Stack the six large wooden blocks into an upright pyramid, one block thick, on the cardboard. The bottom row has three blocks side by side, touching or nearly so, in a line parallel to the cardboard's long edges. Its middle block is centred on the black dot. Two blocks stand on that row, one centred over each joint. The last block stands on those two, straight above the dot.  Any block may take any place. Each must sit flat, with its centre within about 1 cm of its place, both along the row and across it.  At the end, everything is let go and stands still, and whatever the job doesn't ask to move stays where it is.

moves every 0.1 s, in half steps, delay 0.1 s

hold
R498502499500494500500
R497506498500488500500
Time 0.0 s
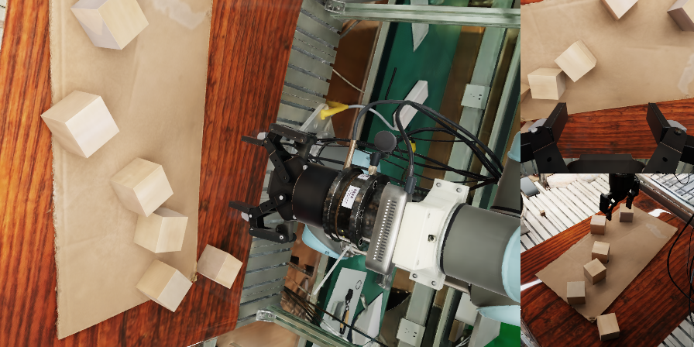C644 R616608192502600501469501405087

R496510495500480500500
R494514494500470500500
R492520493500462500500
R492524490500454500500
R490528489498446499500
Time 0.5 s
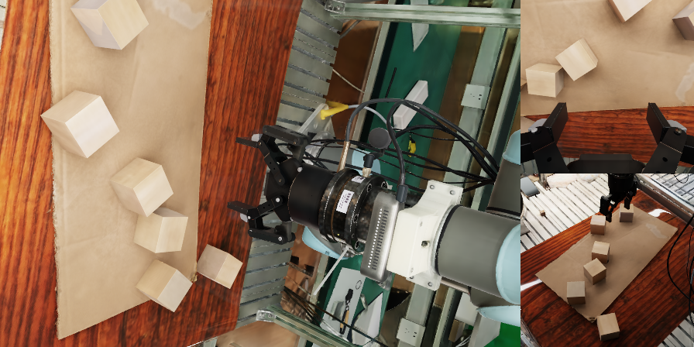C644 R615609191502600501480501402087

R488530488498438499500
R489532487498432499500
R488536486498424499500
R487538483499420502500
R485540482499416502500
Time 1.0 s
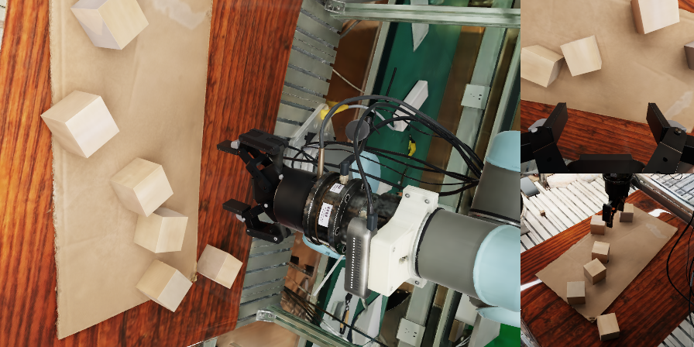C644 R614614190502600501512501401087

R484542479499412502500
R484544479497408501500
R485546477498406499500
R485546477498404499500
R486546476498404499500
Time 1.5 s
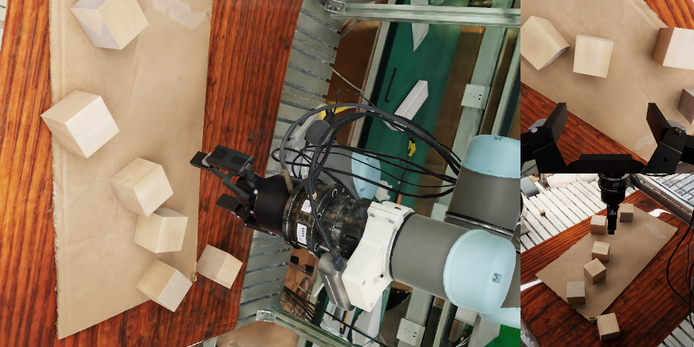C644 R612620187501600501555500417087

R486546476499404502500
R488546477499404502500
R489546475499406502500
R489546475499408502500
R491544476498410499500
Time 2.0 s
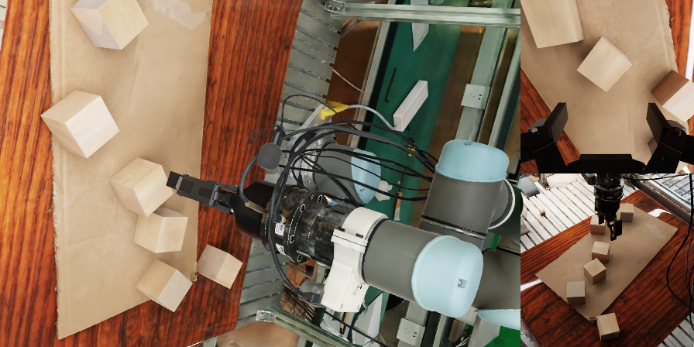C644 R610627183500600501588500453087

R491542476498414499500
R493540477498416499500
R493538477500422500500
R494534478499426502500
R496532479499434502500
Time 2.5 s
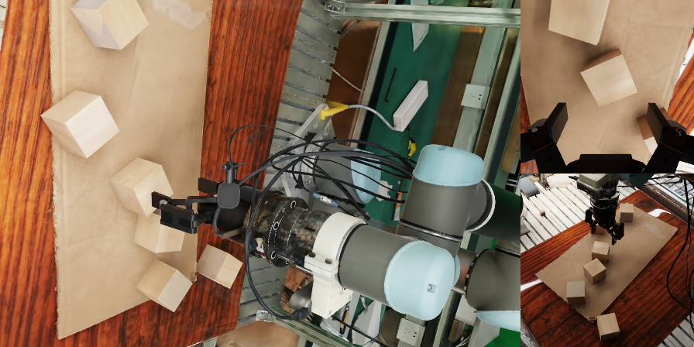C644 R609633180500600500600500496087

R497528482499440502500
R496524484500448500500
R496522486500456500500
R497518489500466500500
R500512493500476500500
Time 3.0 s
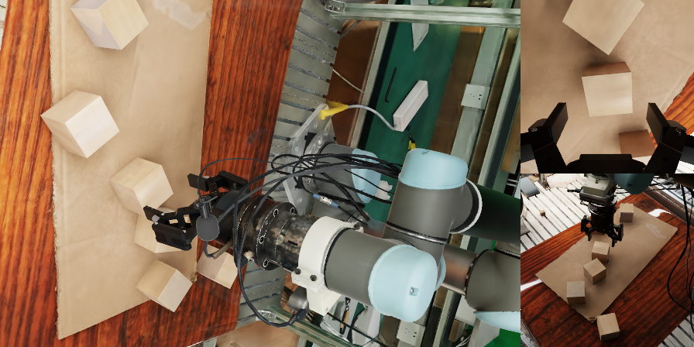C644 R609637178500600500597500526087

R500508496500484500500
R499506497500490500500
hold
hold
hold
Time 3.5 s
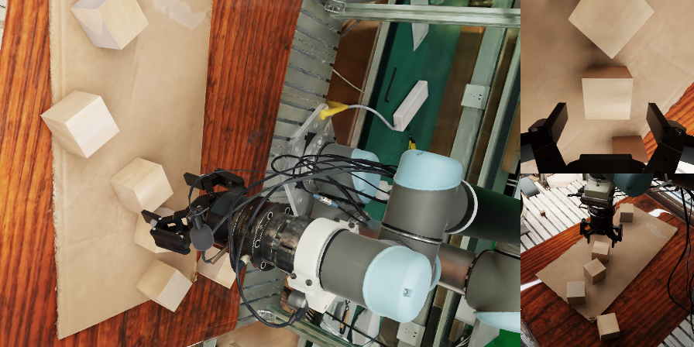C644 R609638177499600500594501534087

hold
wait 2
R500510504
R498520508500502500500
R498532508
R499540506
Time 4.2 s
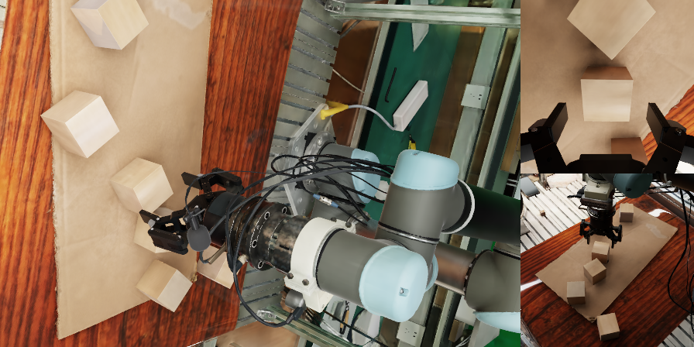C644 R608639177500600500594500535087

R499546506
R500548504
R501548503
R501544503
R501536503
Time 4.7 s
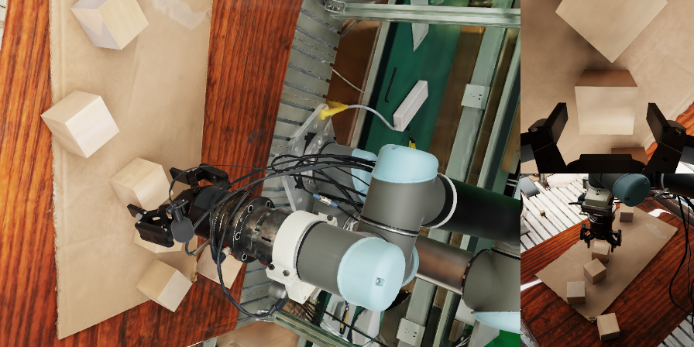C644 R608646177500600500594500535087

R501528503
R501518503500502500487
R501512503500502500487
R501506503500502500460
R501504503500502500460
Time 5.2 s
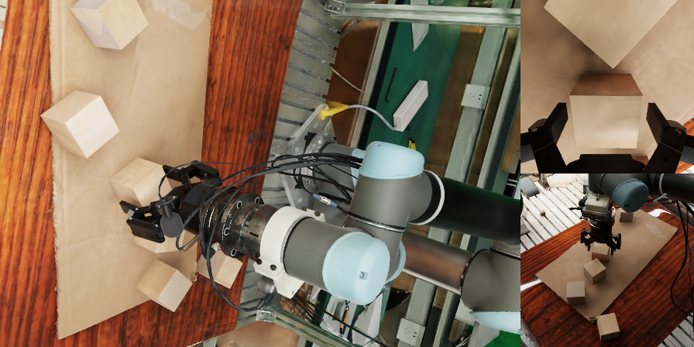C644 R608650177500600500594500534084

R501502503500500500460
R501500503500500500460
R499500502500500500460
R499500502500500500460
R499482502500500500460
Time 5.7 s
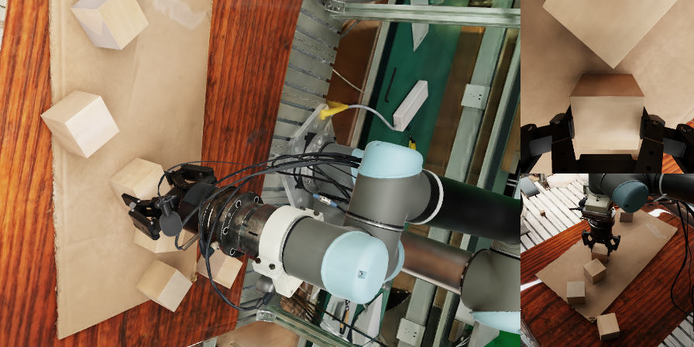C644 R608650178500600500594500534061

R500464500500500500460
R502438501
R504414500
R510398499
R513390498
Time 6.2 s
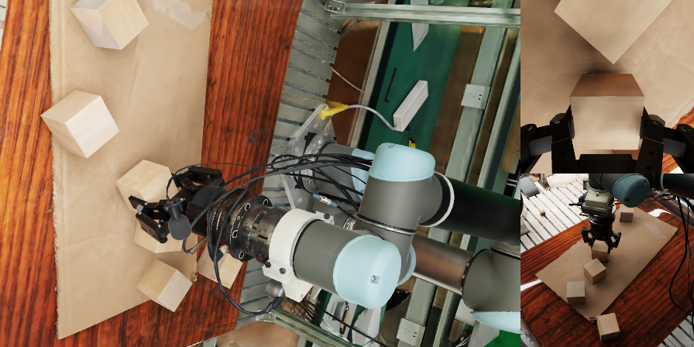C644 R608646177500600500594500534061

R514402496
R513418498
R510444499
R505464499
R503478499
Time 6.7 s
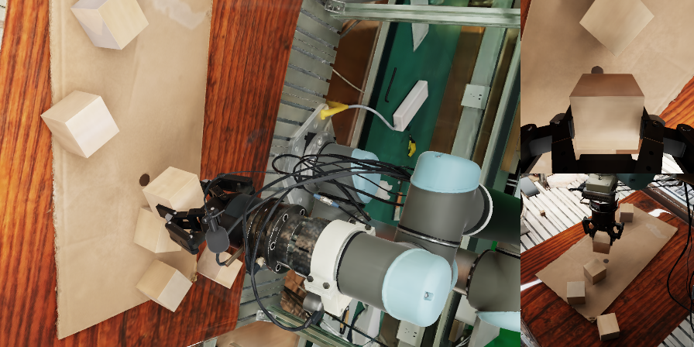C644 R610632177500600500594500534061

R500486500
R500490500
R500492500
R500492500
R500494500
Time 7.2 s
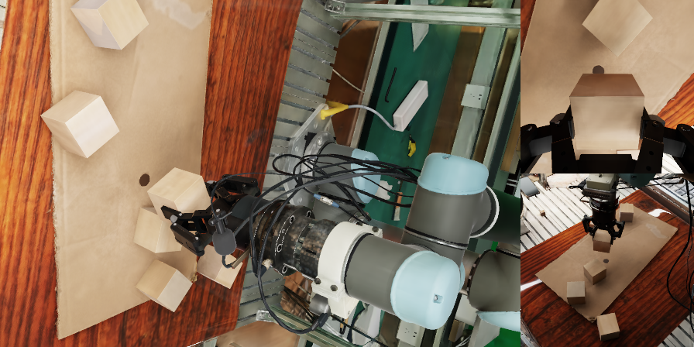C644 R611631177500600500594500534061

hold
hold
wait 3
R502510501500506500490
R504526500500524500490
R513550498500546500490
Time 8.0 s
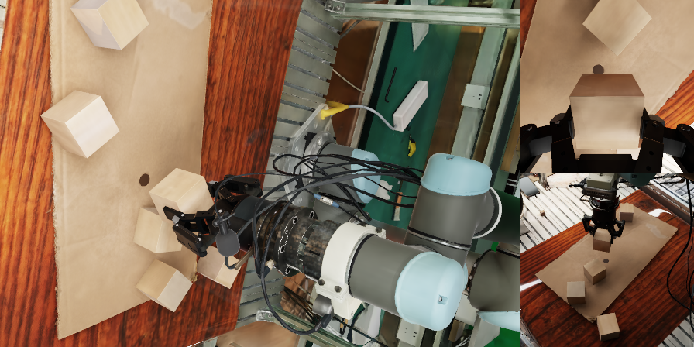C644 R611630177499600500594501534061

R521572496498566499490
R526586495498580499490
R527586493500582500490
R525572494500570500490
R517550494500548500490
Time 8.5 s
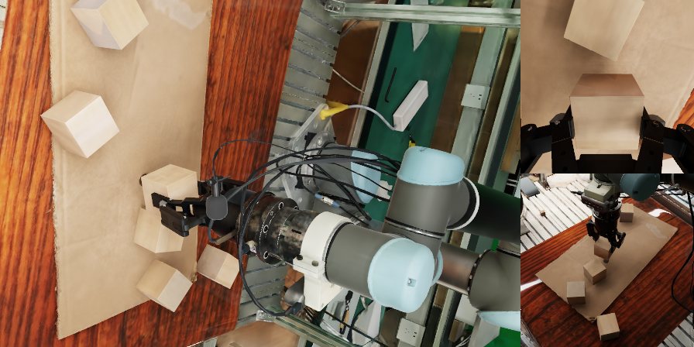C644 R613640177500600500600500502061

R512532495500530500490
R508518498500516500490
R504510498500508500490
R503506499
hold
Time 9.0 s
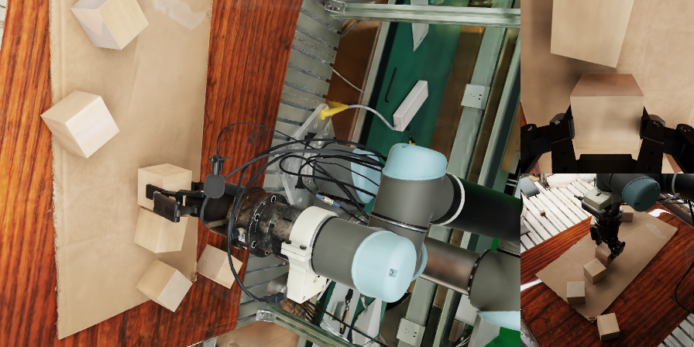C644 R615645176500600500599500485061

hold
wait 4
R500510500
R500522500
R500522500
R500524500
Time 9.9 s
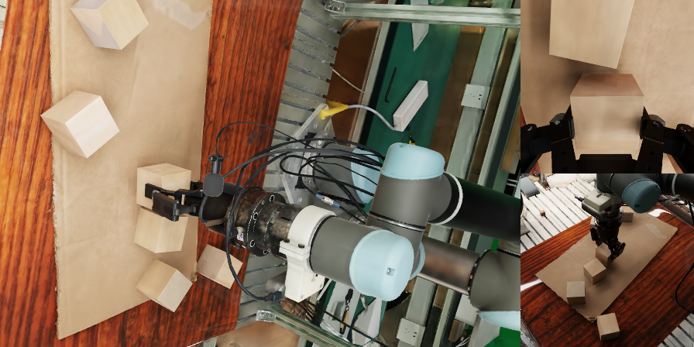C644 R615646176499600500599501485061

R500524500
R500520500
R500516500
R500512500498500499526
R500508500498500499526
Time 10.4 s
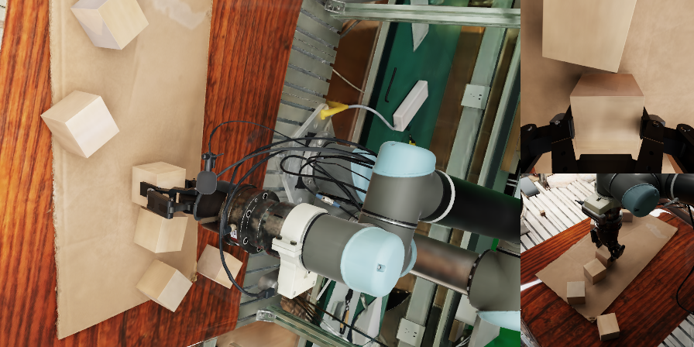C644 R615648176499600500599501485061

R500506500500500500526
R500504500500500500526
R500470500500500500526
R500436500500500500511
R501420491
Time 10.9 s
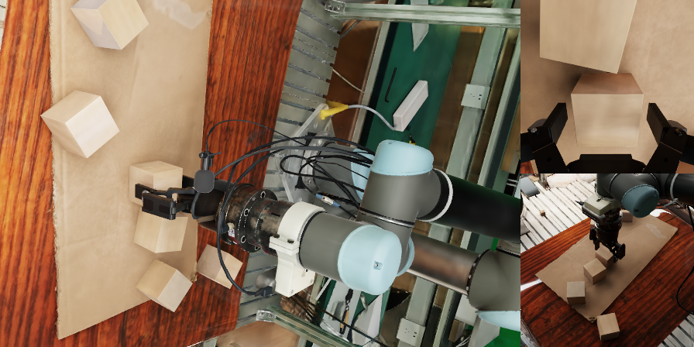C644 R615649176500600500599500485087

R498412483
R499432481
R500454484
R500472488
R500482493
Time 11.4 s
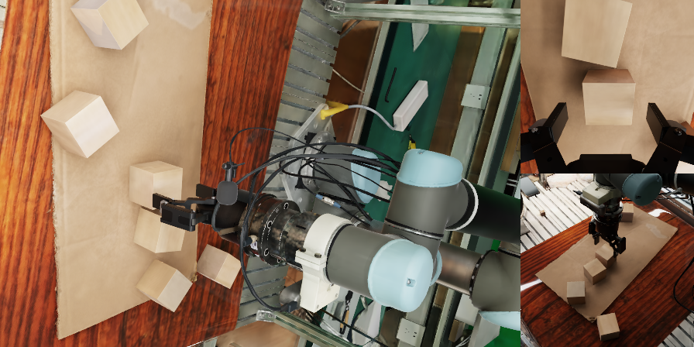C644 R615639174500600500599500485086

R498488496
R499492497
R498494499
R498496499
hold
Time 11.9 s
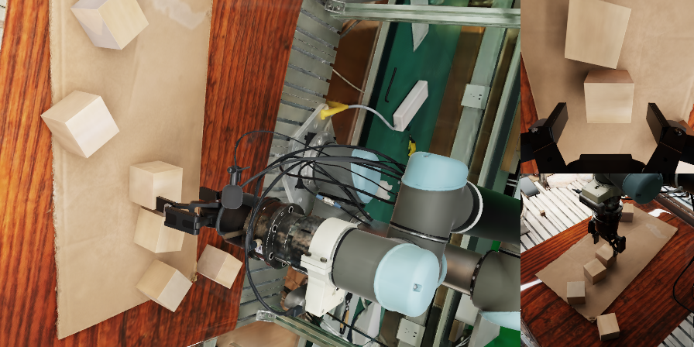C644 R615638174500600500599500485086

hold
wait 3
R500502488500504500500
R499504462500512500500
R499506427500524500500
R501508396500536500500
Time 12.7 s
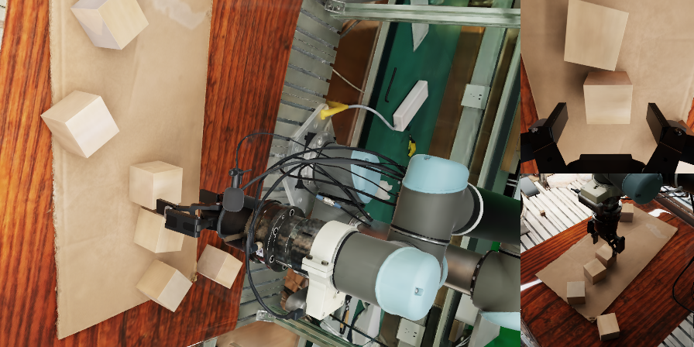C644 R615637173499600500599501484086

R503508384500540500500
R505508396500536500500
R505506424500526500500
R504504454500516500500
R504504474500508500500
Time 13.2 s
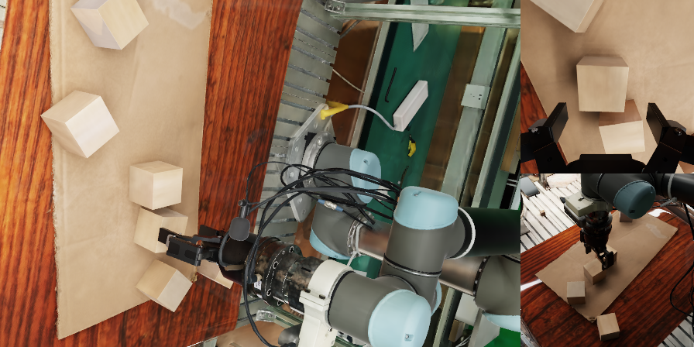C644 R615638158499600500594501466086

R503502488
R501502494
hold
hold
hold
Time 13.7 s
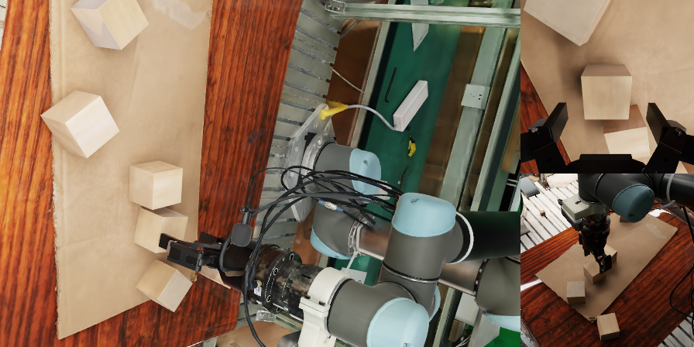C644 R615638155499600500593501464086

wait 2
R499512502
R499524502
R499536502
R500544500
R500550500
R500552500
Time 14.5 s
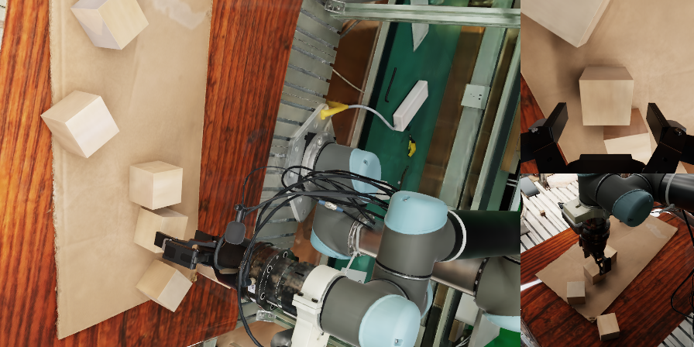C644 R615642155499600500593501464086

R500552500
R500540500
R500532500
R500524500
R500516500499500497488
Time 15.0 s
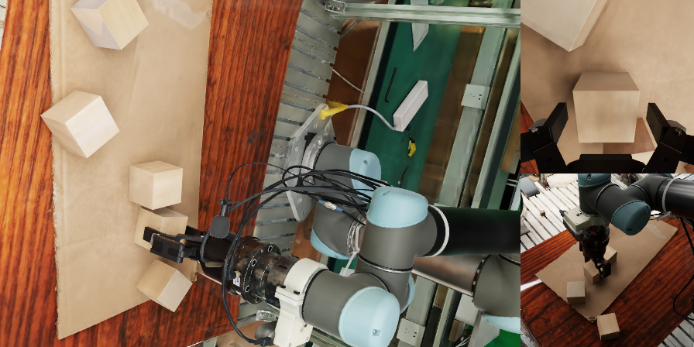C644 R615648155499600500593501464086

R500512500499500497488
R500508500499500497460
R500506500500500500460
R500502500500500500460
R500502500500500500460
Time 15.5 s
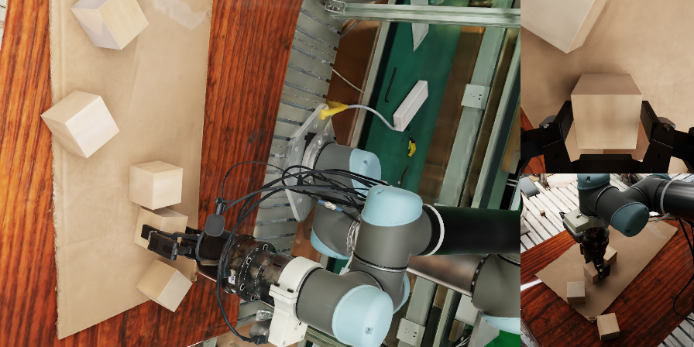C644 R615650155500600500593500464070

R500502500500500500460
R500502500500500500460
R500484500500500500460
R500466500500500500460
R500430500
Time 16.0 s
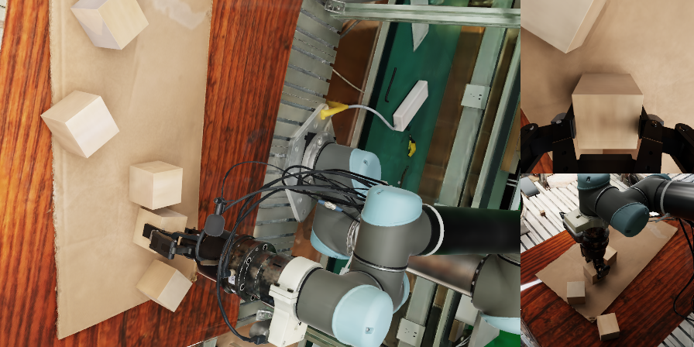C644 R615650155500600500593500464059

R497394501
R495370501
R492356502
R492376502
R495400501
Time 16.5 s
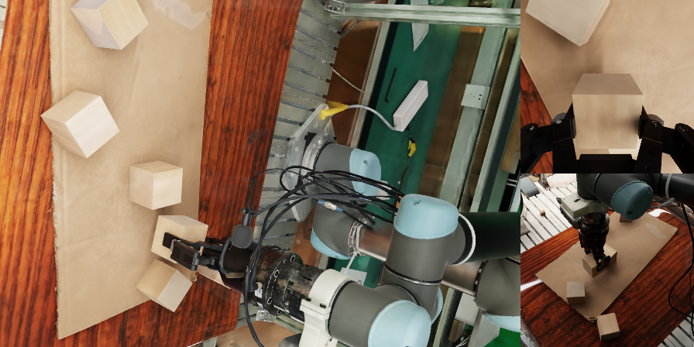C644 R615635155500600500593500464059

R497432501
R497458501
R497476501
R499486502
R499490502
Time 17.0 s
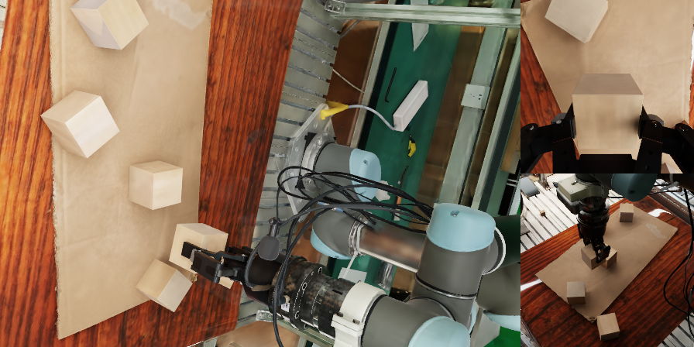C644 R614626155500600500593500464059

R500494500
R500494500
hold
hold
hold
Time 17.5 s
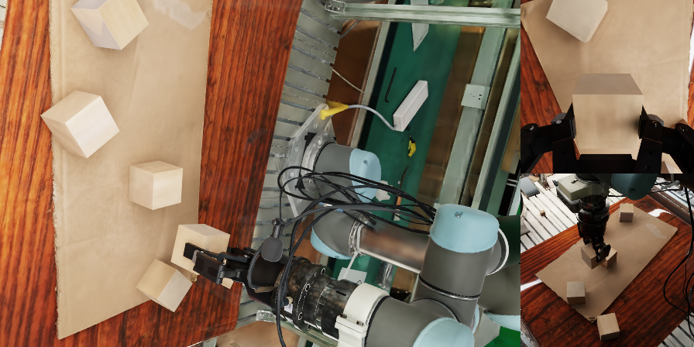C644 R614625155499600500593500464059

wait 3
R495526501500492500490
R486582504500476500490
R484636504500458500490
R487652502501454498490
R492622502501462498490
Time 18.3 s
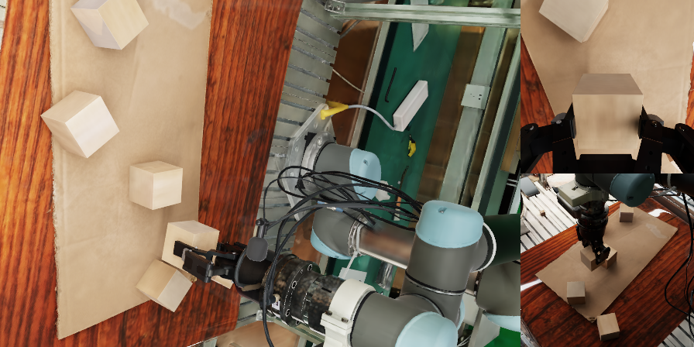C644 R613632156499600500596501471059

R496584500501474498490
R500548500498486499490
R501526498498492499490
R501514498
R501508498
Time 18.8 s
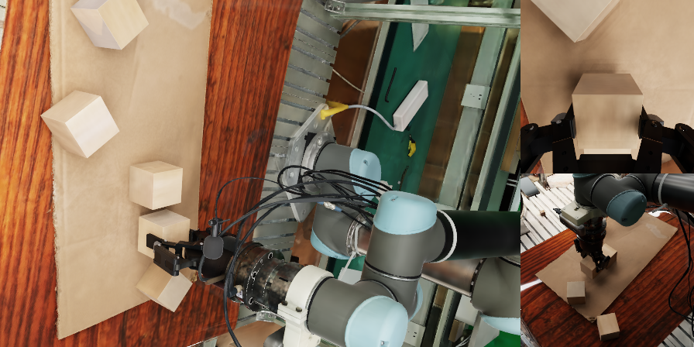C644 R612644156499600500599501485059

R502506501
hold
hold
hold
hold
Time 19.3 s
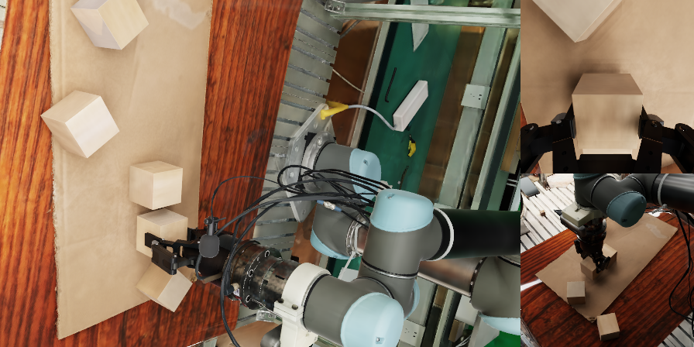C644 R612645156500600499599500485059

hold
R501504510
R502510520
R504516528
R504520533
R504522525
R503522518
R501518510
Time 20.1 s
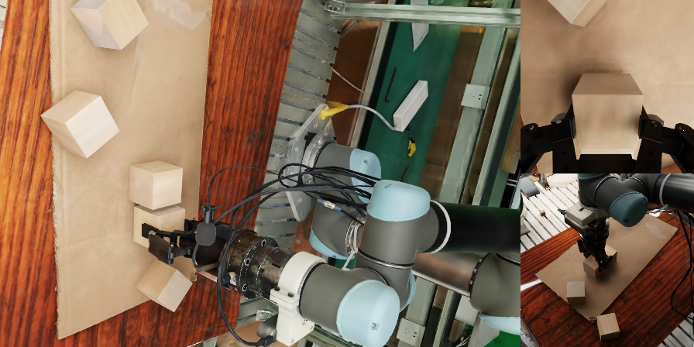C644 R613647160500600499599500485059

R501514505
R501508503500500500528
R499506502500500500528
R499502502500500500528
R499502502500500500528
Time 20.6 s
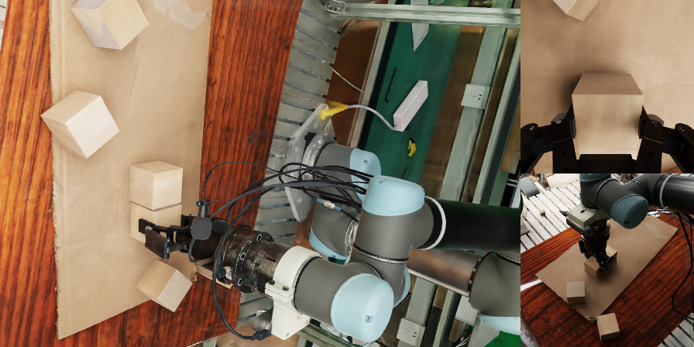C644 R613649160500600499599500485059

R500468500500500500528
R500434500500500500513
R496420507
R491414516
R491434516
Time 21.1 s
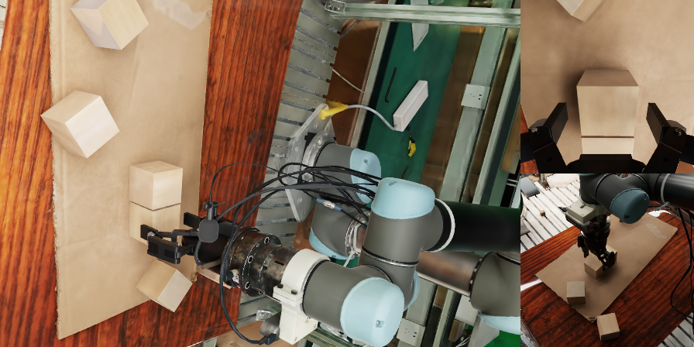C644 R613644161500600499599500485087

R493454512
R495472509
R498484503
R499490502
R497492501
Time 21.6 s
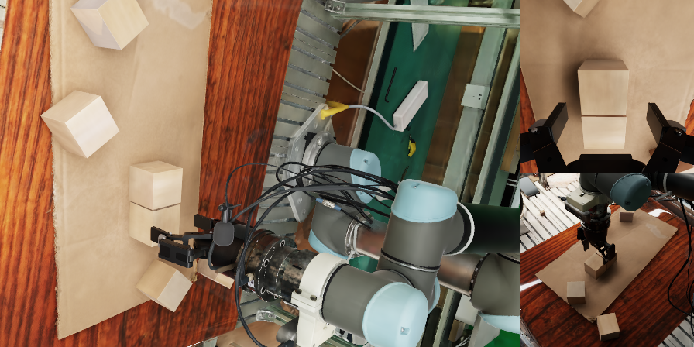C644 R612638163500600499599500485087

R498496499
hold
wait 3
R494502506500498500500
R481500524500490500500
R461498551500480500500
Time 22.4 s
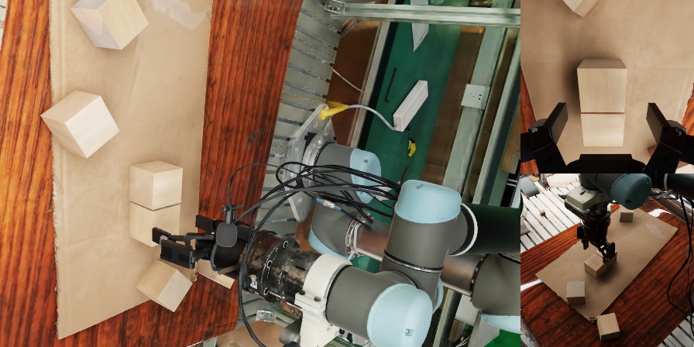C644 R612637163500600499599500485087

R436496585500468500500
R417496618501456498500
R403498645501448498500
R397502667501442498500
R402508679500438500500
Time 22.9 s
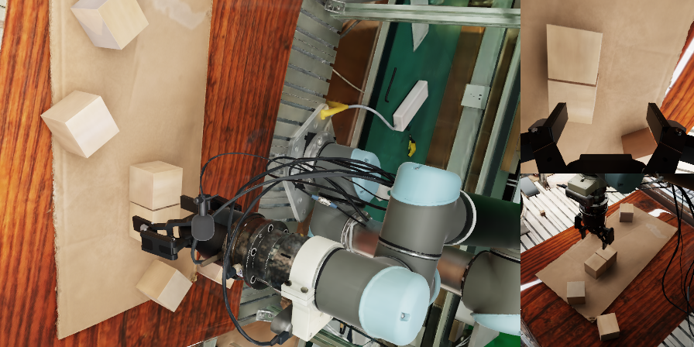C644 R602636176499600500600501503087

R410512681500440500500
R422516672500444500500
R438518649500452500500
R455516615501464498500
R473514577501476498500
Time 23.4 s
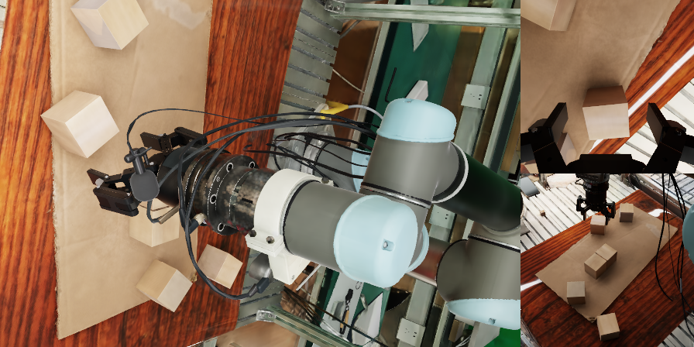C644 R588637201499600500595501532087

R486510547501486498500
R495508525498492499500
R499506513
R500506507
R501504503
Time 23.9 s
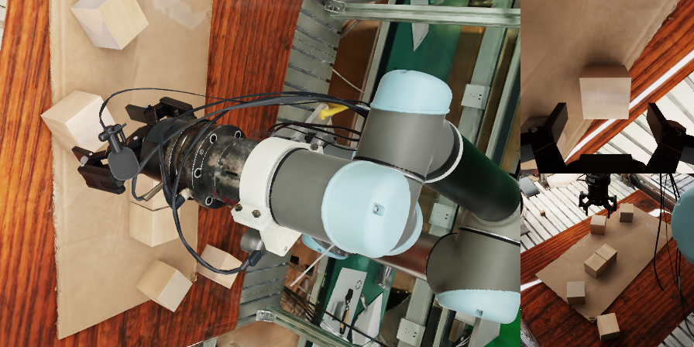C644 R586638208500600500592501540087

hold
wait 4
R500512500
R500524500
R500534500
R500544500
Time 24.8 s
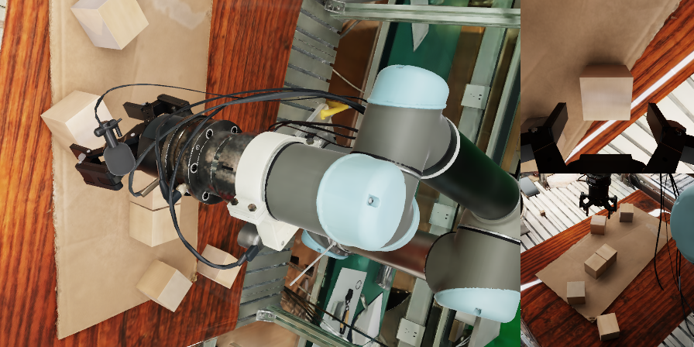C644 R586639209500600499592501540087

R500548500
R500550500
R500552500
R500542500
R500532500
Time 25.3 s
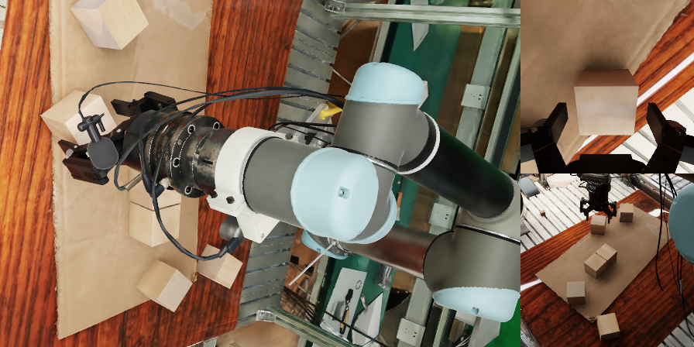C644 R586646209500600499592501540087

R500524500
R500516500500500500488
R500510500502500501487
R500508500503498499460
R500506500501498498460
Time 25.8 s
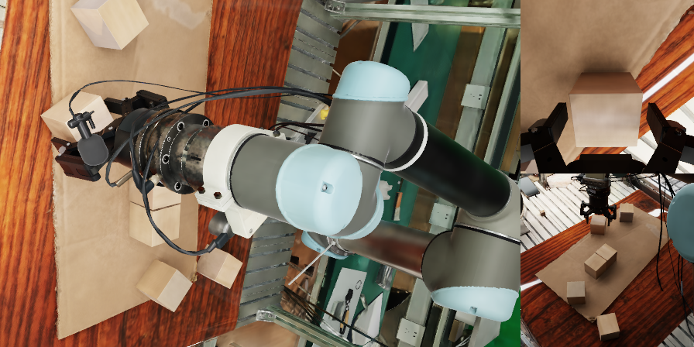C644 R586650209500600499592501540084

R500502500501498498460
R500502500500500500460
R500500500500500500460
R500500500500500500460
R500482500500500500460
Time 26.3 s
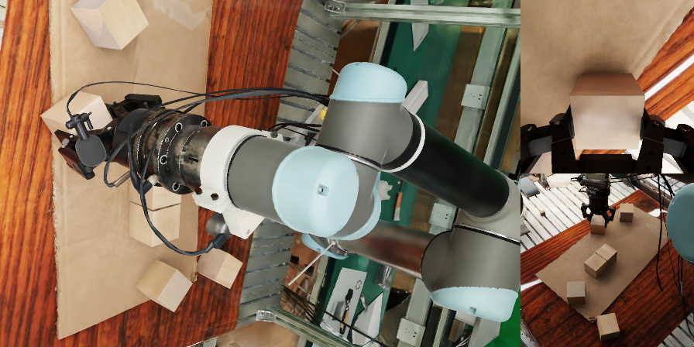C644 R586650209500600500592500540061

R500464500500500500460
R512440495
R523418493
R528420488
R531430490
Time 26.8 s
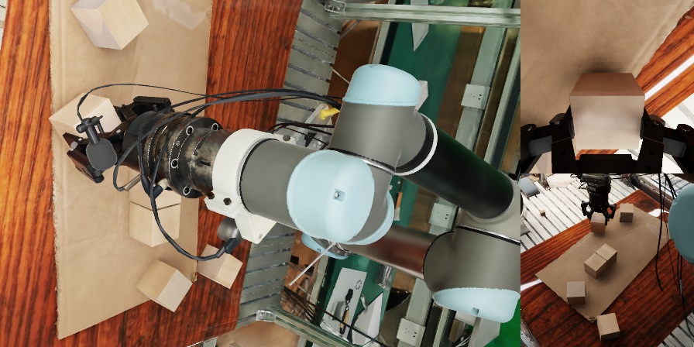C644 R587645208501600499592500540061

R525450494
R515468497
R510482499
R507490500
R504492500
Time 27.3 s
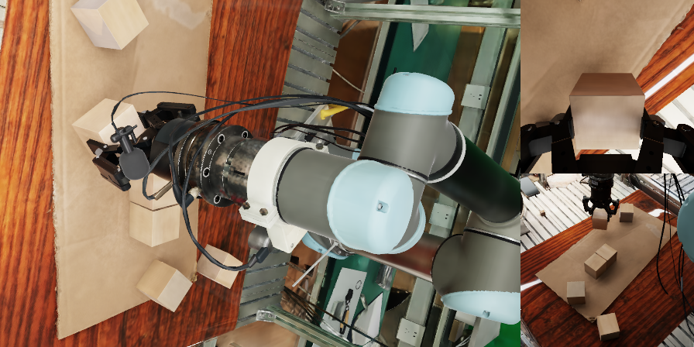C644 R590638207500600500591500540061

R503494502
R503496502
R502496501
hold
hold
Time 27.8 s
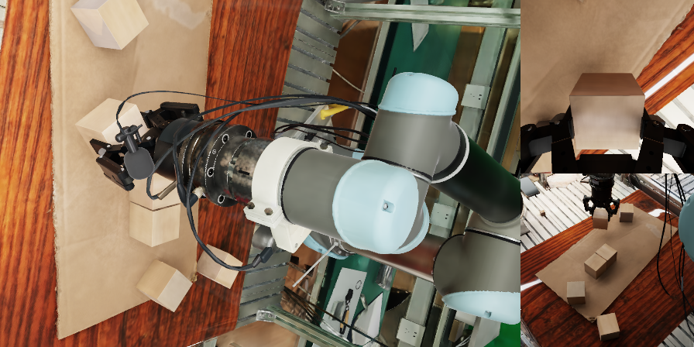C644 R590638207500600500592500540061

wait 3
R506502497500504500490
R526506492500516500490
R555512481500534500490
R586518472500552500490
R614526460500566500490
R631532452500576500490
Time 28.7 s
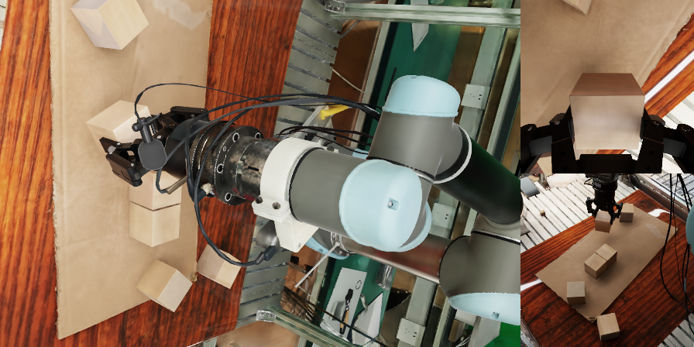C644 R596639205500600500596500529061

R636538446500578500490
R625538448500572500490
R602532458500558500490
R568522471500538500490
R541514482502522501490
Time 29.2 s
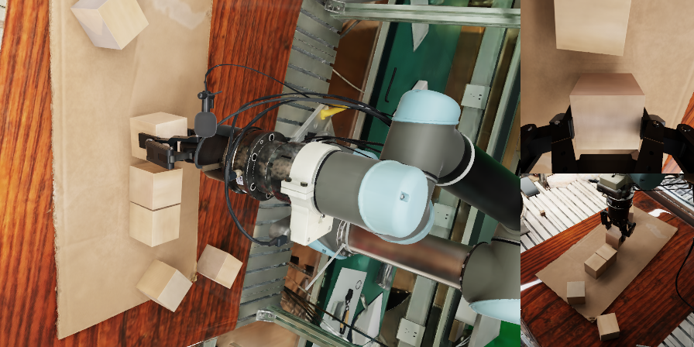C644 R614643198500600500600500492061

R521508492502512501490
R509504496
R505502499
hold
hold
